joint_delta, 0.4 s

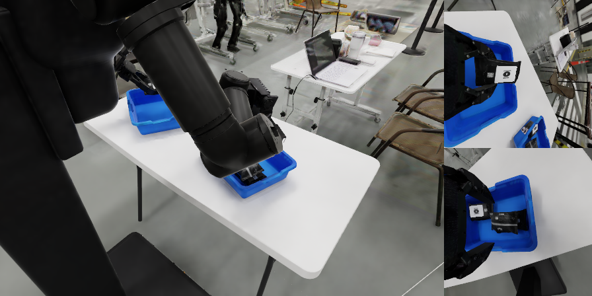R joints -17 -33 39 -112 -139 -69 -73, 359 -205 109, 9 16 -98, -91 42 -1, 103. L joints 10 51 -1 -99 23 28 -29, 431 367 135, 61 -35 -71, -56 -82 -8, 65. Camera -241 -591 697, 60 50 -63, 64 -77 1

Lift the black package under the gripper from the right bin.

R509494486499478497513501 L474501512538518526492482
